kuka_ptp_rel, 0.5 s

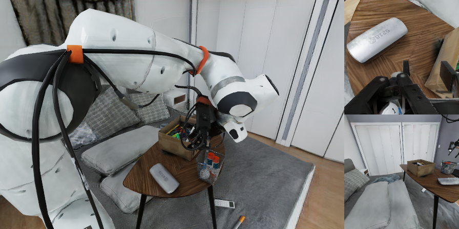R joints -9 -10 -19 -122 31 89 21, 419 -65 193, -7 66 -75, 81 48 34, 44. Camera -73 -339 590, 72 53 -44, 58 -81 -3

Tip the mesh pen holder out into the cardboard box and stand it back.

PTP_REL {A1 -5.29, A2 8.35, A3 -5.29, A4 5.11, A5 4.93, A6 -6.92, A7 5.80}
GRIP(36.6)
